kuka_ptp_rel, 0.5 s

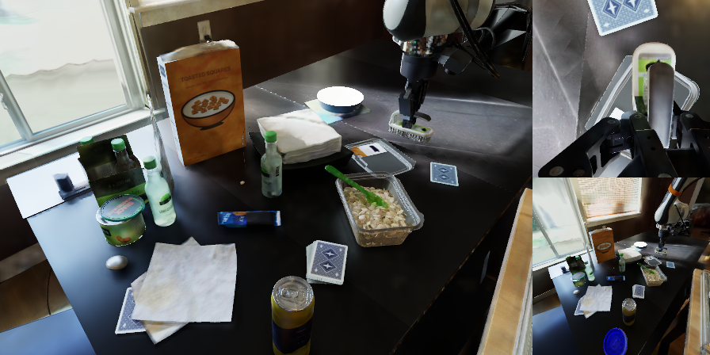R joints -12 18 -24 -138 10 151 -42, 379 -298 131, -7 1 -100, 2 100 0, 19. Camera 203 503 538, 49 -63 -61, -80 -60 -3

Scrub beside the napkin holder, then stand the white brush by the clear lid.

PTP_REL {A1 -7.09, A2 6.53, A3 1.96, A4 5.23, A5 3.93, A6 0.98, A7 -8.05}
GRIP(0.0)
